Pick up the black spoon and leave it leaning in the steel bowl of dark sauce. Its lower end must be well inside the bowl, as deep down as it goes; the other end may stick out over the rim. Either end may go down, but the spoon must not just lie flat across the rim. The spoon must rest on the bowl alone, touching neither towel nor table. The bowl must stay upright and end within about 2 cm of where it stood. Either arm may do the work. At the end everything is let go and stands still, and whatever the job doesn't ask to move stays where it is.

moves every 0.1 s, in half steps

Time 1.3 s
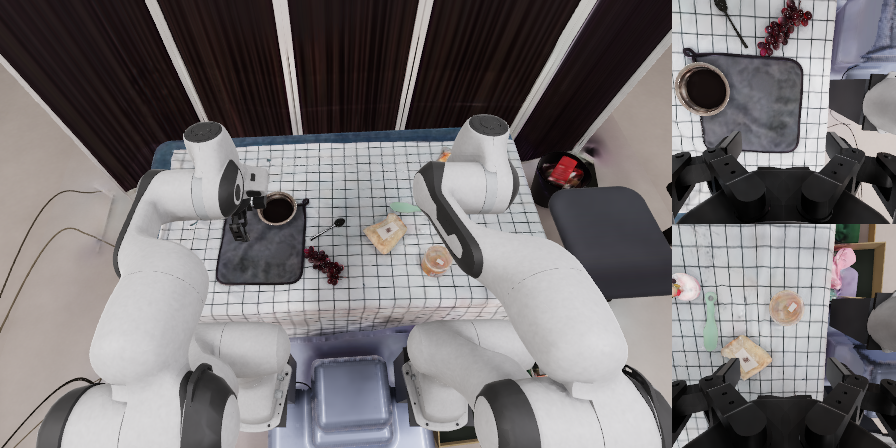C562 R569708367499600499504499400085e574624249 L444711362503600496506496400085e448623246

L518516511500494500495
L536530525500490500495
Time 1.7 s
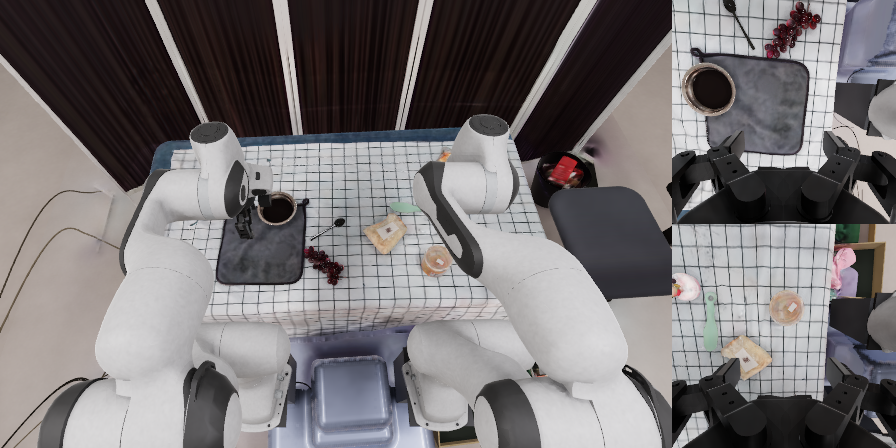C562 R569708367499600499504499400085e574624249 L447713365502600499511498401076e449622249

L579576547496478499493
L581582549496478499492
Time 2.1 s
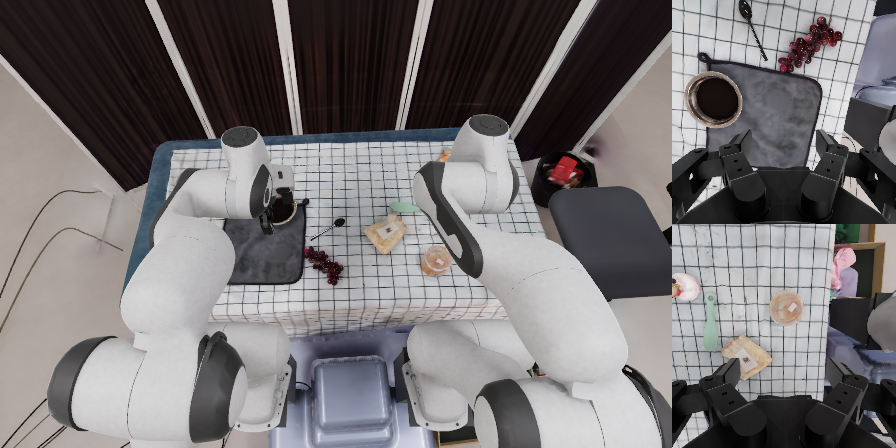C562 R569708367499600499504499400085e574624249 L457722371500600500521499402065e450619259

L577578546496476497492
L577574548496476497492
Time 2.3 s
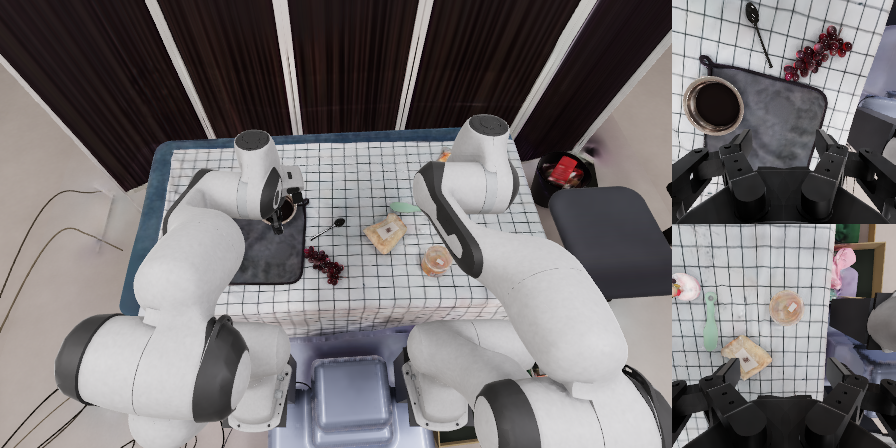C562 R569708367499600499504499400085e574624249 L461727374500600500526500403061e451617265

L577574548496478497493
L578574551496478497492
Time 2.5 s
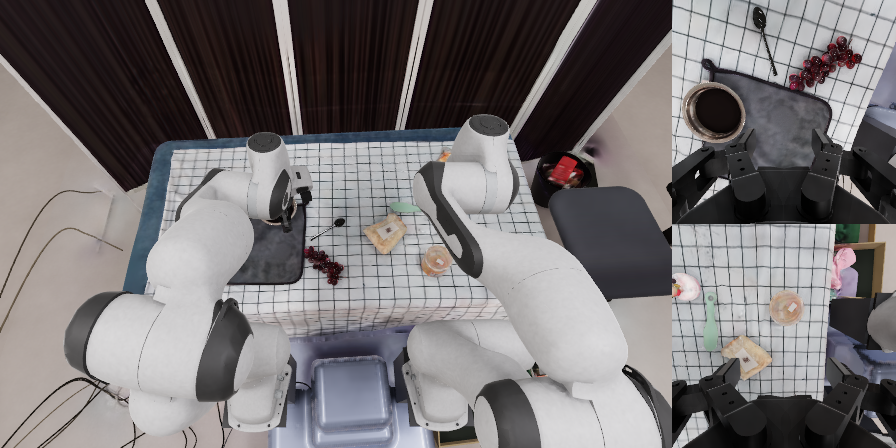C562 R569708367499600499504499400085e574624249 L466732377499600501531501405058e451616271

L578578551497476495493
L577580548497476495492
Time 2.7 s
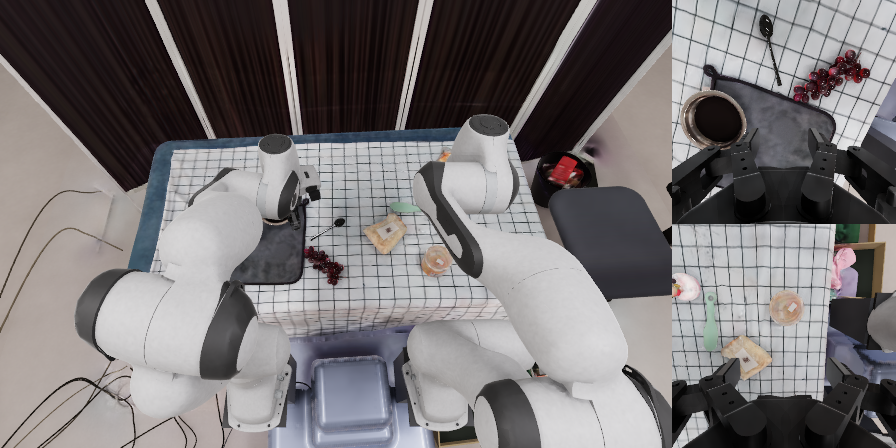C562 R569708367499600499504499400085e574624249 L471736380500600501536501407050e452616278

L575584548494476497493
L573586548494476497493
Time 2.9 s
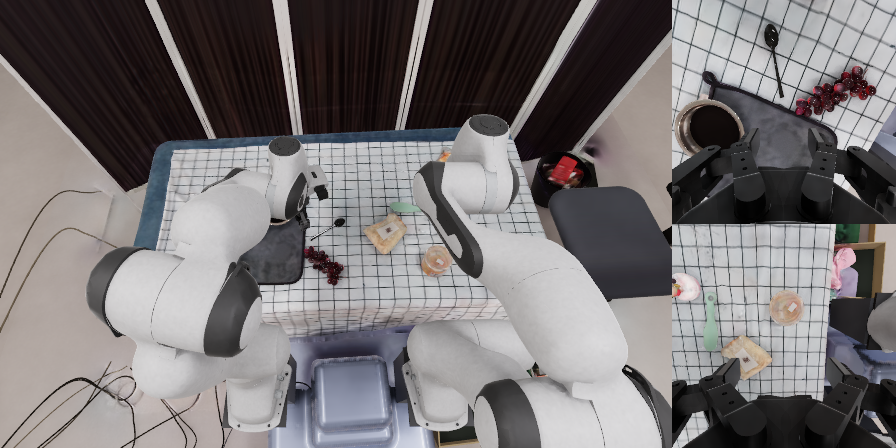C562 R569708367499600499504499400085e574624249 L475741383501600501542501409047e453616285

L569586547496478499494
L561592545498478502500
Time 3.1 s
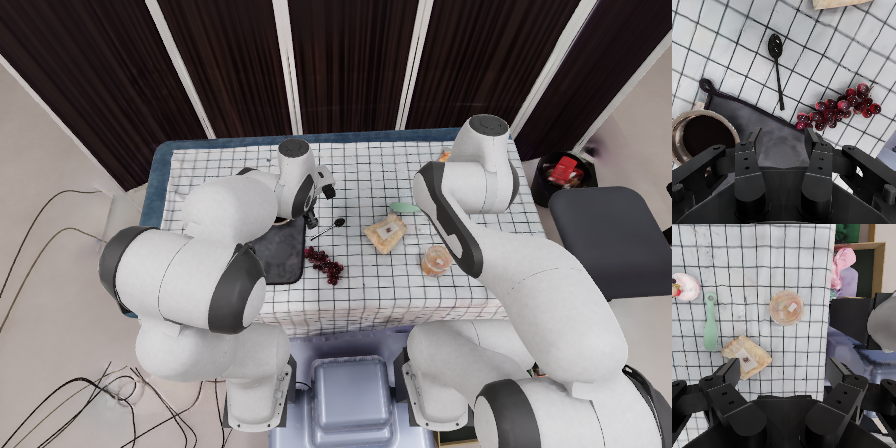C562 R569708367499600499504499400085e574624249 L480747386501600501547500412044e453616293

L557594543498478502500
L554592540498480502500
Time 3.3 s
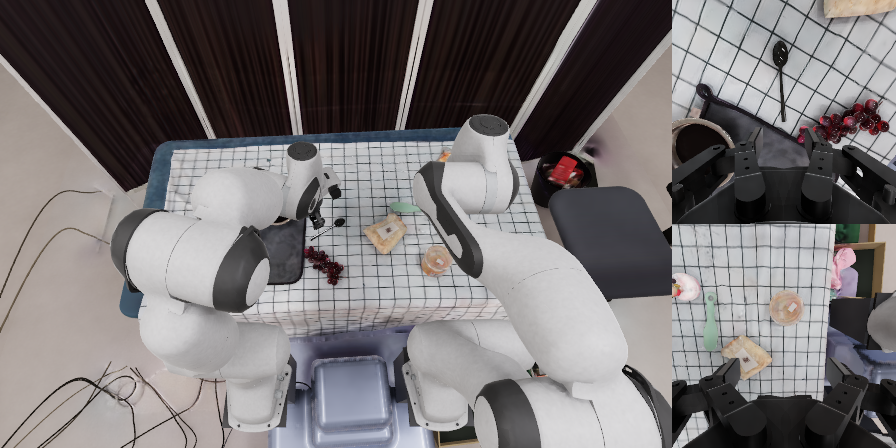C562 R569708367499600499504499400085e574624249 L483752389500600501551501414044e454618300

L543574530498486500500
L534568524498490500500
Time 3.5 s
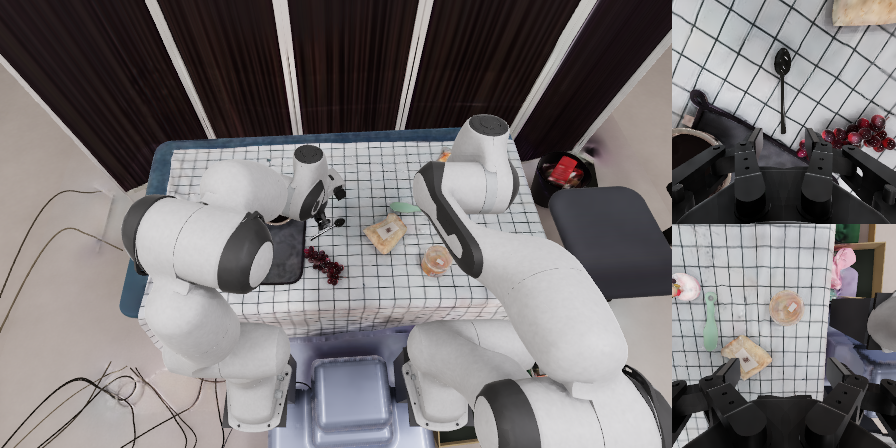C562 R569708367499600499504499400085e574624249 L486757391501600501554500416044e454620307

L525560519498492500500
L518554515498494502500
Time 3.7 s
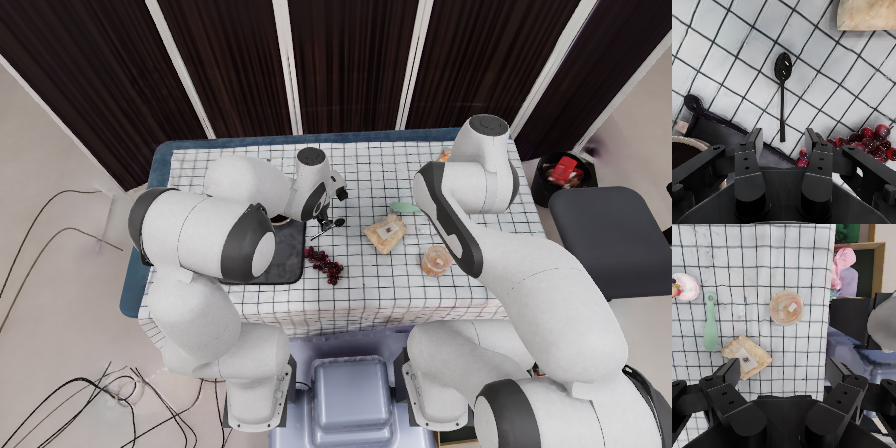C562 R569708367499600499504499400085e574624249 L487761391501600500556500417044e454621311

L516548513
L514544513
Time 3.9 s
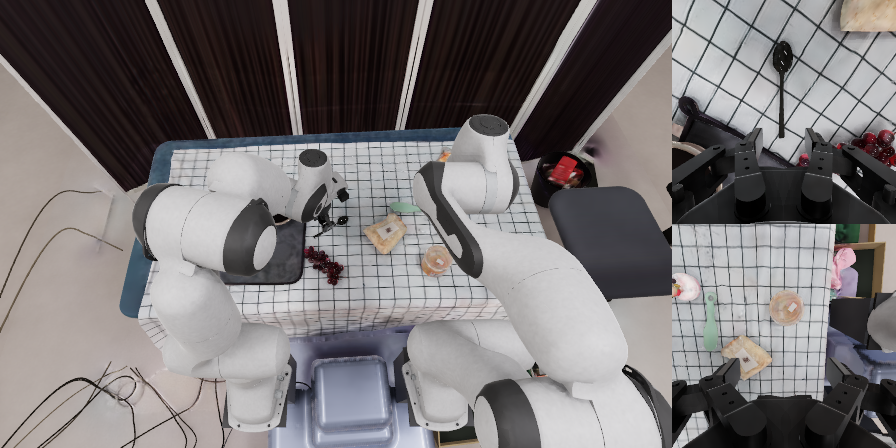C562 R569708367499600499504499400085e574624249 L488763392501600500556500417044e454622313

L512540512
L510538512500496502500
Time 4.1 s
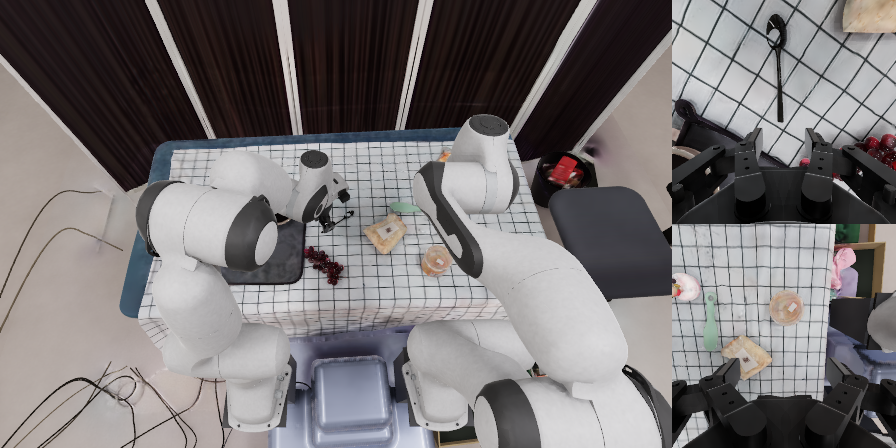C562 R569708367499600499504499400085e574624249 L489765392501600500557499418044e454623315

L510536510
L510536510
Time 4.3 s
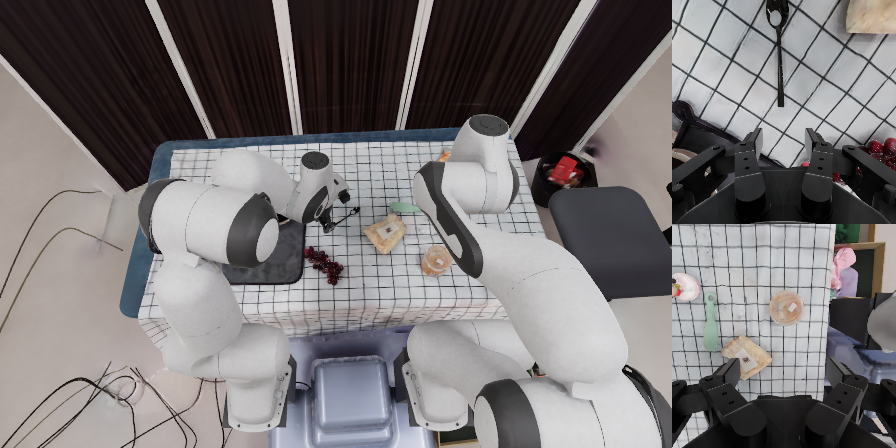C562 R569708367499600499504499400085e574624249 L489767393501600500557499418044e454624317

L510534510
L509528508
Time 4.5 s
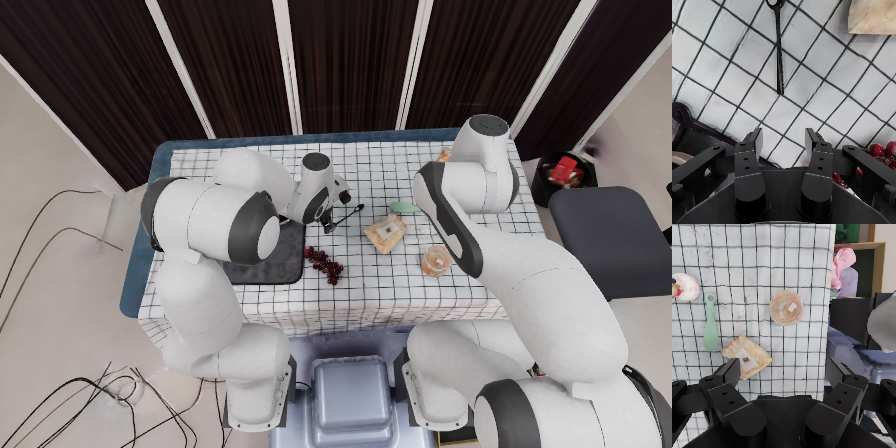C562 R569708367499600499504499400085e574624249 L490768393501600500557499418044e455624318

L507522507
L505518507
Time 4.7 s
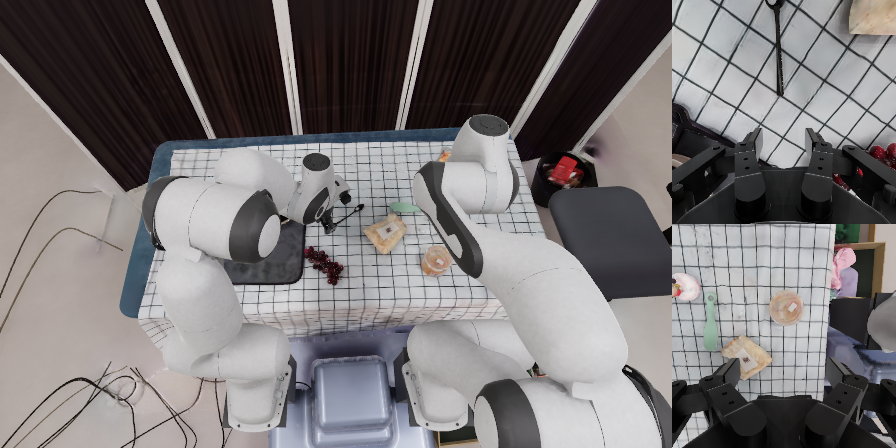C562 R569708367499600499504499400085e574624249 L490769393501600500557499418044e455625319

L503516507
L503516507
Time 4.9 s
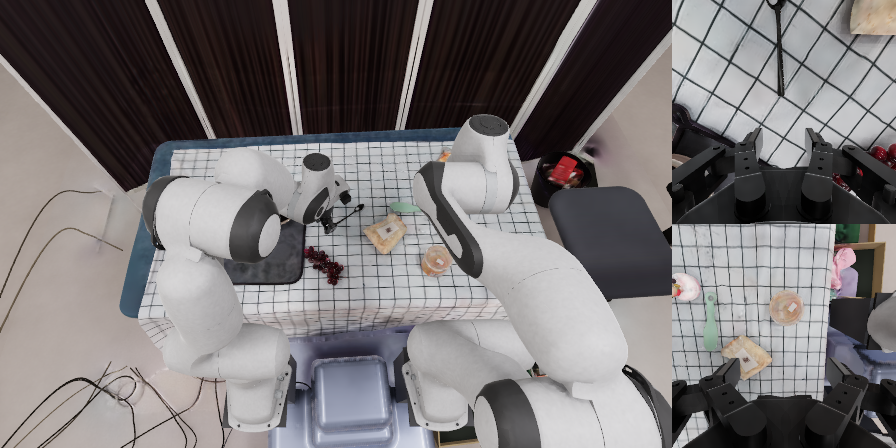C562 R569708367499600499504499400085e574624249 L490769393500600500558500418044e455625319

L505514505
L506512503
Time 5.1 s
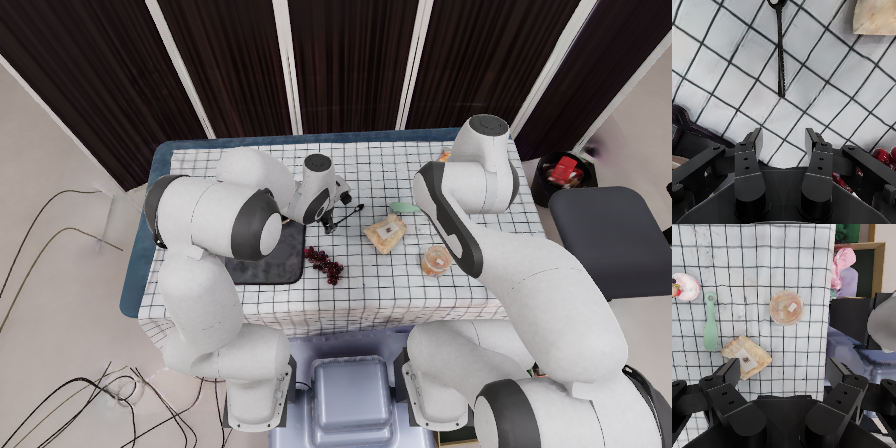C562 R569708367499600499504499400085e574624249 L490770393500600500558500418044e455625320

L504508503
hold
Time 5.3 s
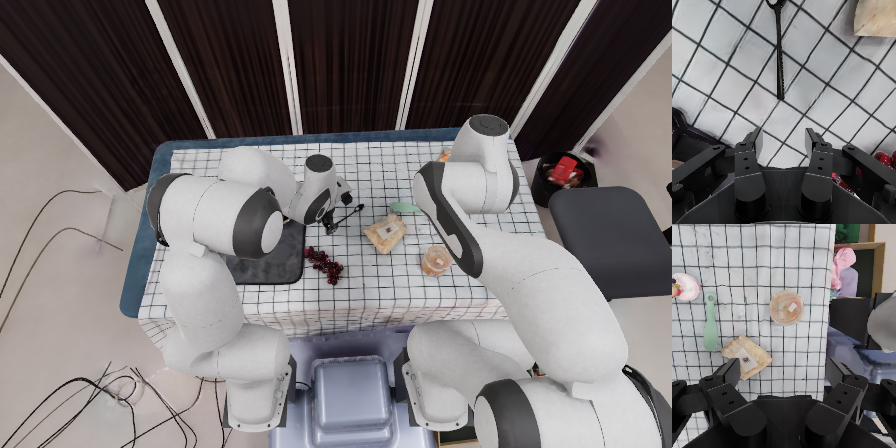C562 R569708367499600499504499400085e574624249 L491771394500600499558500418044e455626321

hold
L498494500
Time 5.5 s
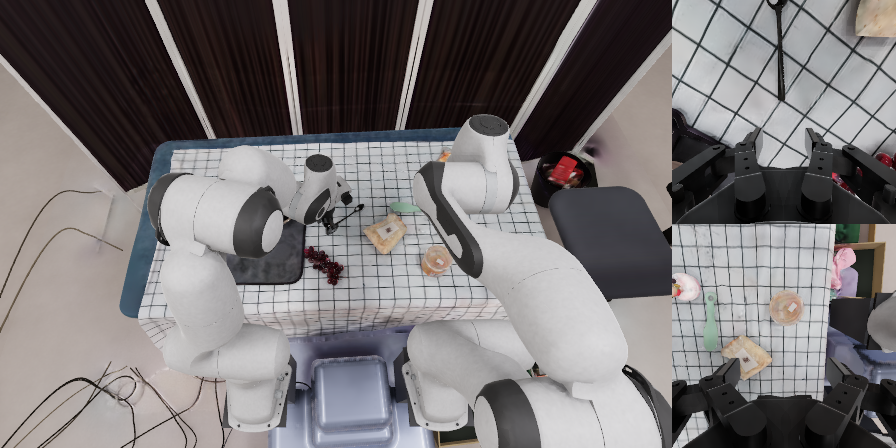C562 R569708367499600499504499400085e574624249 L491771394500600499558500418044e455626321

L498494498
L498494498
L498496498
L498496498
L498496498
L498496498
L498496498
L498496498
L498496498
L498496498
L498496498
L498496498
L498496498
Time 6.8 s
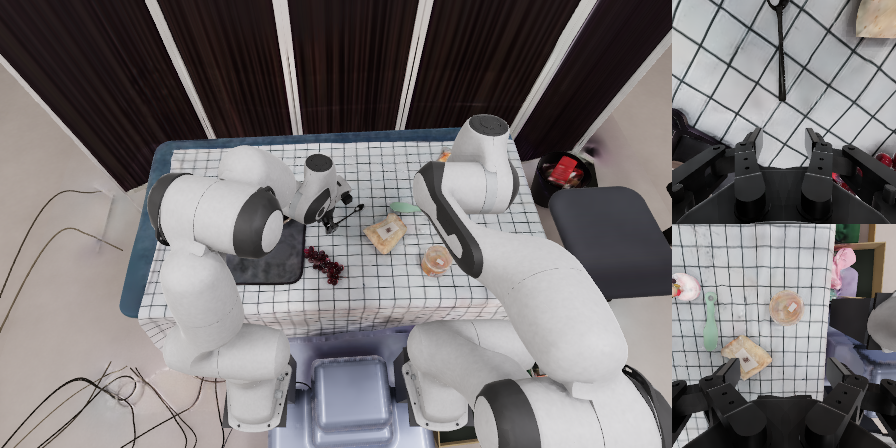C562 R569708367499600499504499400085e574624249 L491771394500600500558500419044e455626321

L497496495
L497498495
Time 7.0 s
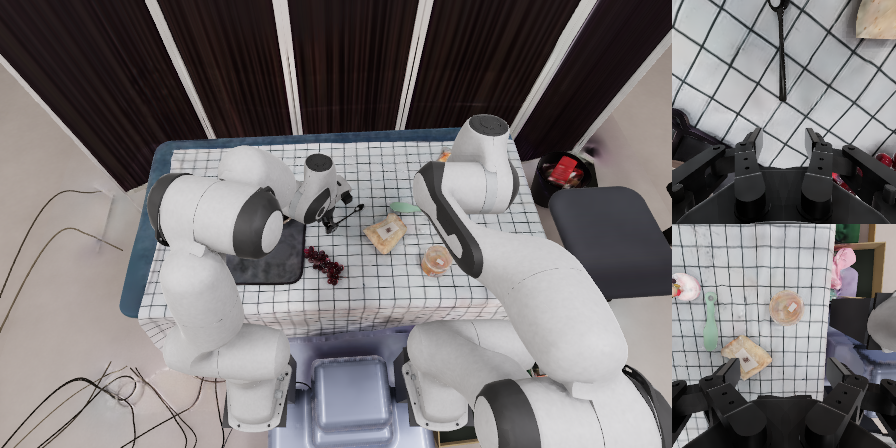C562 R569708367499600499504499400085e574624249 L491771394500600500558500419044e455626321

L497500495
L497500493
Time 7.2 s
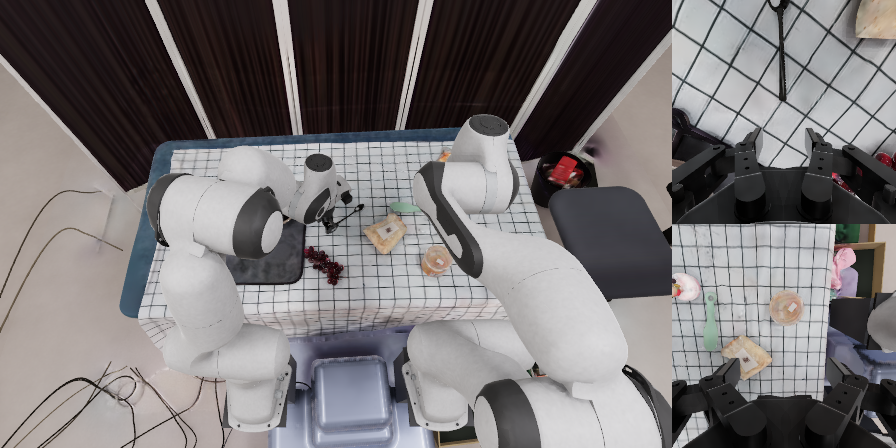C562 R569708367499600499504499400085e574624249 L490771394500600500558500419044e455626321

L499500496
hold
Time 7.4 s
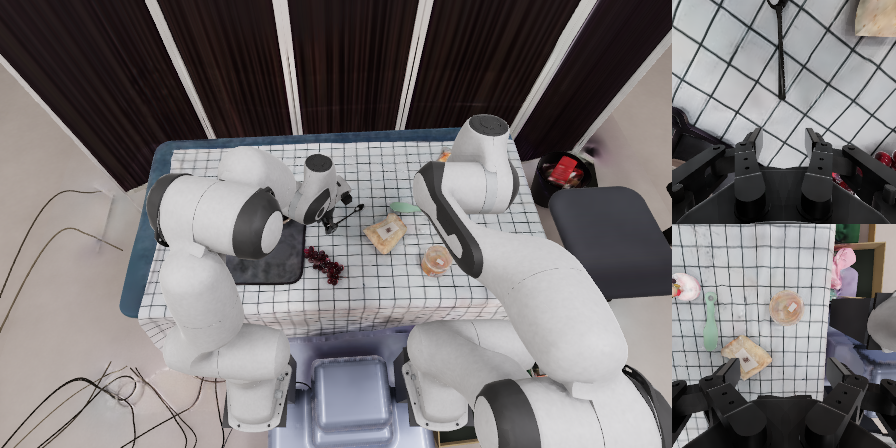C562 R569708367499600499504499400085e574624249 L490771394500600500558500418044e455626321

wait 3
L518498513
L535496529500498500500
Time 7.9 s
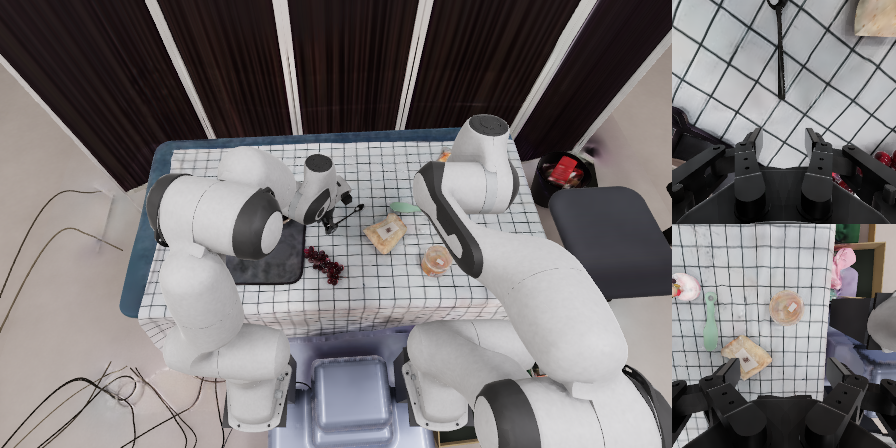C562 R569708367499600499504499400085e574624249 L491770394500600500558500418044e455626321

L559496547
L573498560500496500500
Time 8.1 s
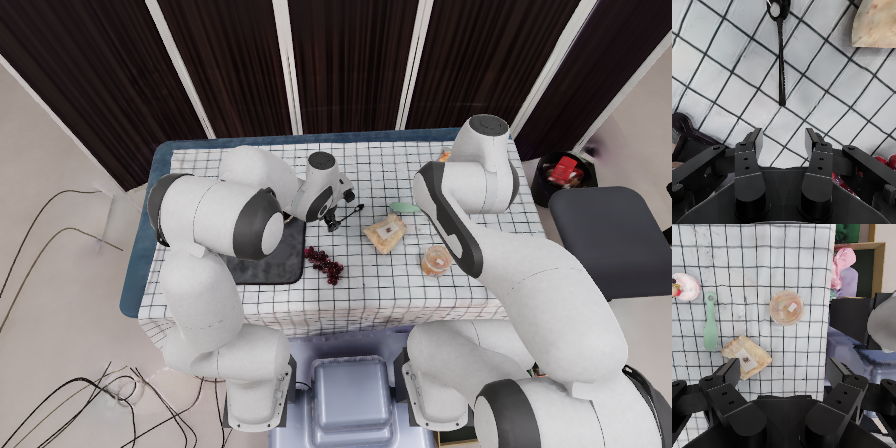C562 R569708367499600499504499400085e574624249 L493768396500600501558501419044e456626321

L578506563
L562518550
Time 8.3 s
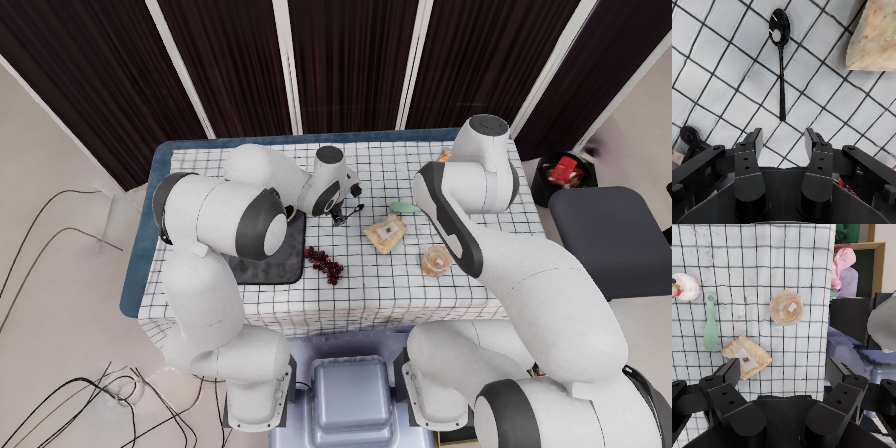C562 R569708367499600499504499400085e574624249 L498766399500600502559502419044e457626321

L553530546
L543534542
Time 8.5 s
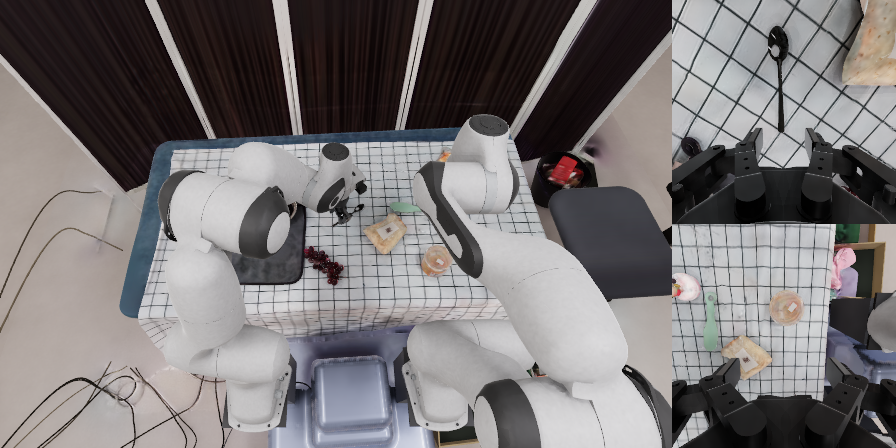C562 R569708367499600499504499400085e574624249 L501766401500600502559501419044e458628323

L539534542
L537532541496496499500
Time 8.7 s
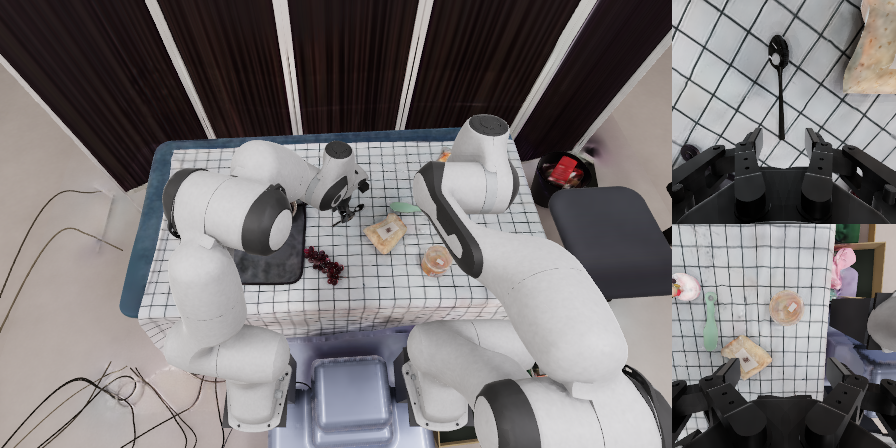C562 R569708367499600499504499400085e574624249 L503767402500600501559501419044e459629325

L534530537
L530528534
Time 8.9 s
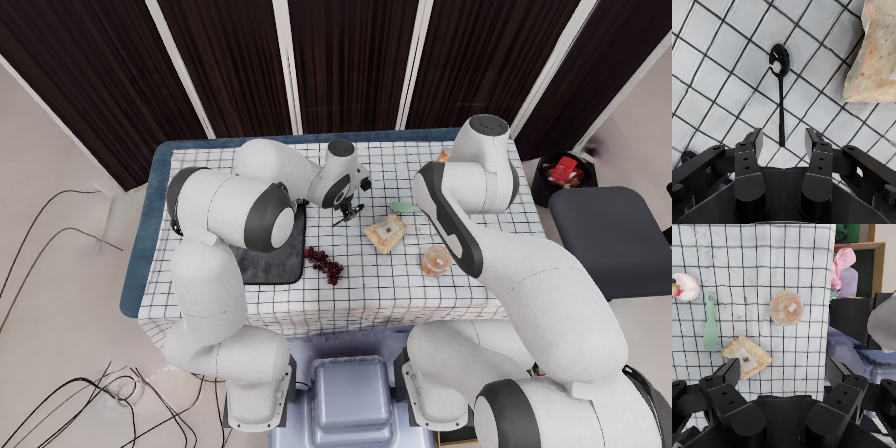C562 R569708367499600499504499400085e574624249 L505767404500600501559500419044e459630327

L529526532
L527526529
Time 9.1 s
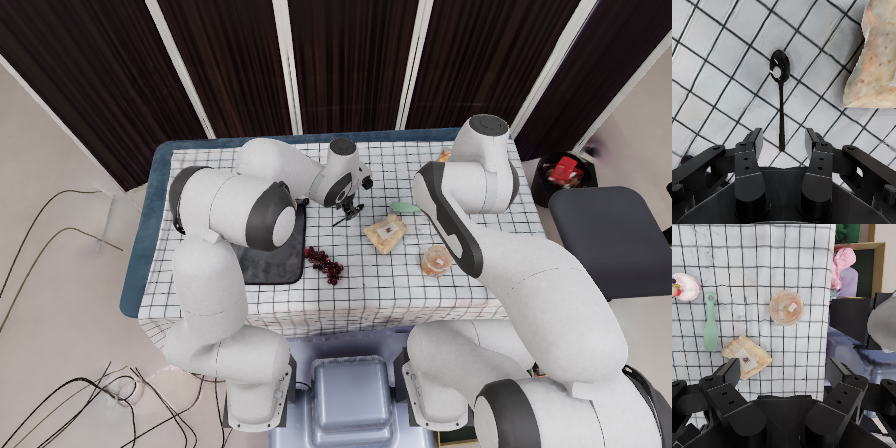C562 R569708367499600499504499400085e574624249 L506767405501600501559500420044e460631327

L527526529
L524526527
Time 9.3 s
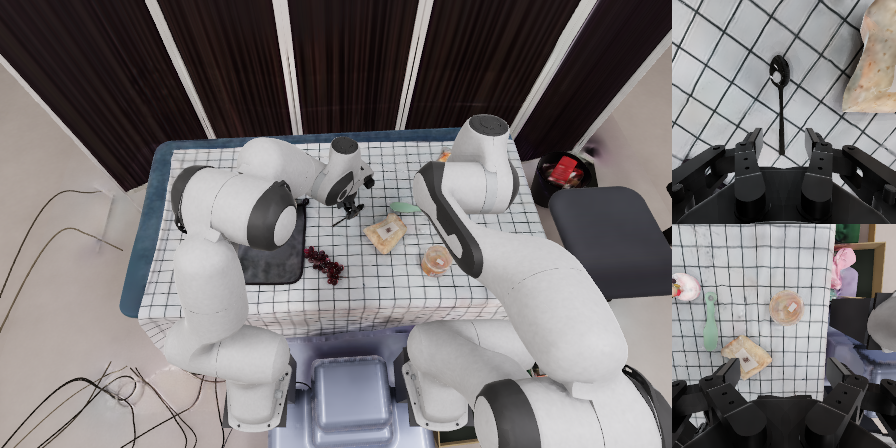C562 R569708367499600499504499400085e574624249 L508767406501600501559500420044e460631328

L518526524
L515526521
